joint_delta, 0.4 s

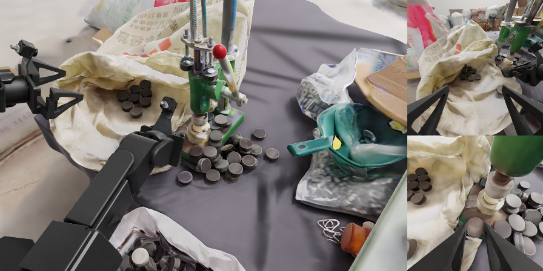R joints -35 0 37 -59 -20 -3 38, 592 30 54, 68 37 -64, 49 -87 1, 32. L joints -1 -6 1 113 6 0 -43, 446 227 170, 94 -2 -35, -3 -100 -1, 99. Camera 321 -427 665, 41 52 -75, 79 -61 0

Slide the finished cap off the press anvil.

R491495504522498507506515 L500500500500500500500499
